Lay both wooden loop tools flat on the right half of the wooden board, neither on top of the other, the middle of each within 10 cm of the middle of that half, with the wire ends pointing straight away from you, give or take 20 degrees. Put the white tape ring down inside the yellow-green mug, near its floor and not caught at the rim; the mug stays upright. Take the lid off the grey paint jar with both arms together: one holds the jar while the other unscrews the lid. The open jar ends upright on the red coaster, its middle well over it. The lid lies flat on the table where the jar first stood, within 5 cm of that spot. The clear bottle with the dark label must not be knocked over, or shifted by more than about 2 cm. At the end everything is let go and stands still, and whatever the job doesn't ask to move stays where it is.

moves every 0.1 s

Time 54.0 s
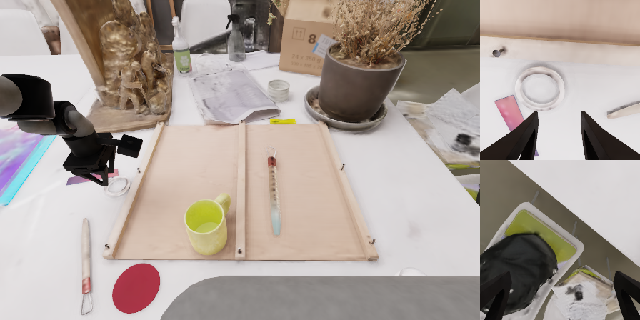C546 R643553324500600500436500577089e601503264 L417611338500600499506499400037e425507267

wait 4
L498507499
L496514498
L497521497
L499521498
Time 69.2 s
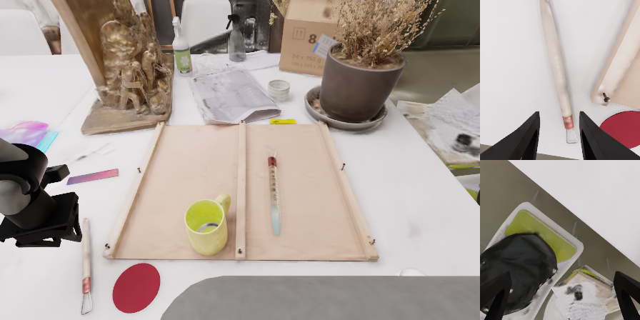C546 R643553324500600500436500577089e601503264 L414611299500600499596500527035e419505244

L502500502
L502500501
L502500501
L502500501
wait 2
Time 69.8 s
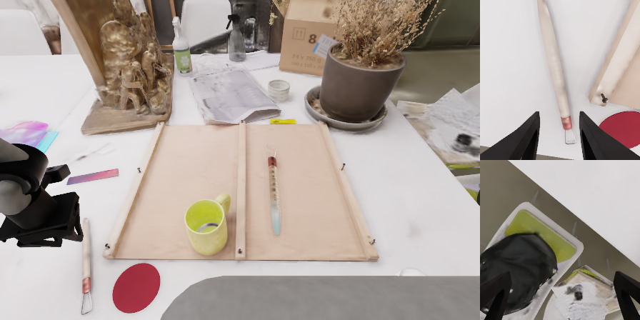C546 R643553324500600500436500577089e601503264 L415611299501600499596499527035e419505244

hold
L500507502500497501500
L499515503500494501500
L498521500498494501500
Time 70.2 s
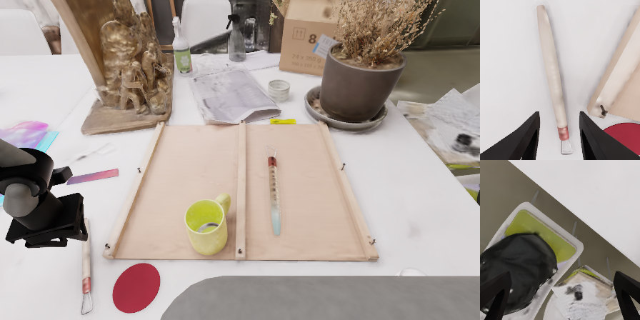C546 R643553324500600500436500577089e601503264 L415615300501600501595499531035e418506247

L497521499498495501500
L499515499499497501500
L500512498
L499511498
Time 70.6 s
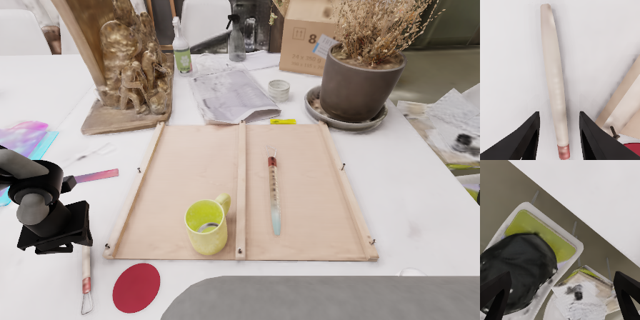C546 R643553324500600500436500577089e601503264 L414621300500600500594500535035e418509251

L500510498
L501508498
L501506499
L500505499e496506500
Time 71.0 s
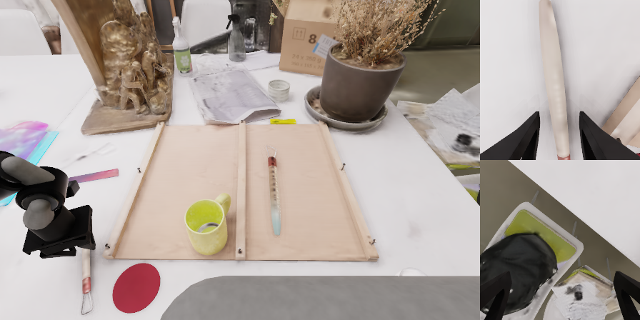C546 R643553324500600500436500577089e601503264 L414625300500600500594500535035e418510253

L500505499e495506499
L500505497
L499505495
L499502499
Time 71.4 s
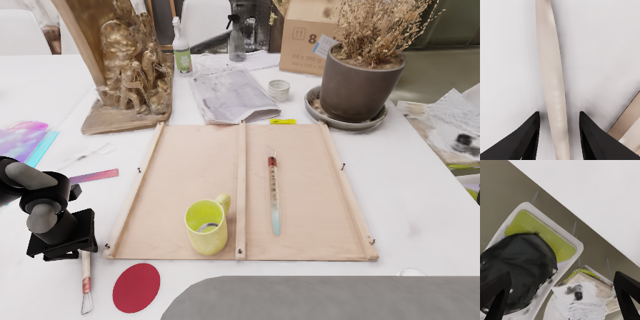C546 R643553324500600500436500577089e601503264 L414627300501600499594499535035e417512254

hold
hold
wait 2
L500500500500500501465
L500500499500500501465
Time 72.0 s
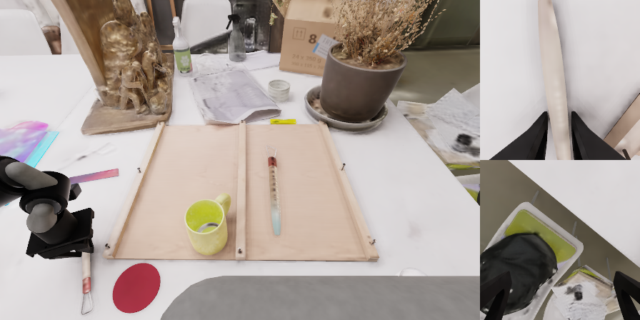C546 R643553324500600500436500577089e601503264 L414627300500600500594500535016e417512254

L500500499499500500480
L499499499499500500489
L501500498499500500489
L501500498499500500489
L501490498
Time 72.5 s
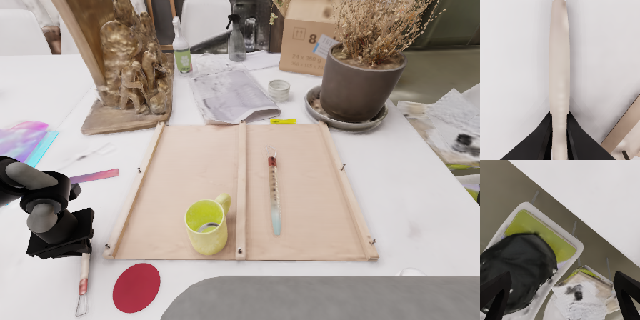C546 R643553324500600500436500577089e601503264 L414627300500600500594500535012e417512253

L501480498
L500468500500508501490
L501462503501515500490
L503463503501518499490
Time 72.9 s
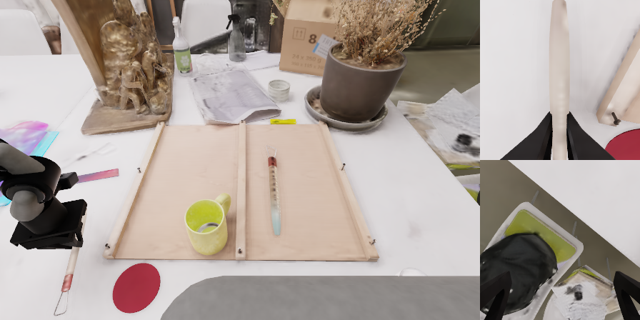C546 R643553324500600500436500577089e601503264 L413616300499600499598501522012e418507248

L504465502500518500490
L509468503500519499490
L511470505501519499490
L513473506501519500490
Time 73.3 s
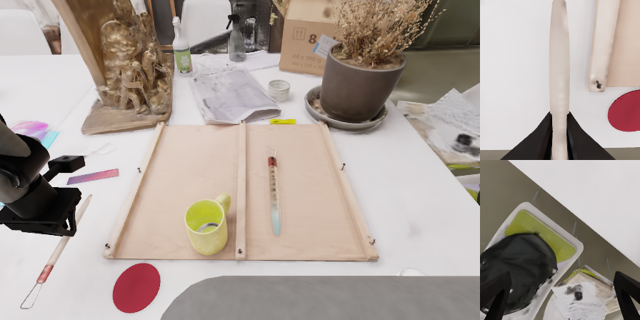C546 R643553324500600500436500577089e601503264 L416605301499600498600501494012e420503243

L515475506501519500490
L518479507501519499490
L520481508500519499490
L524484508500519500490
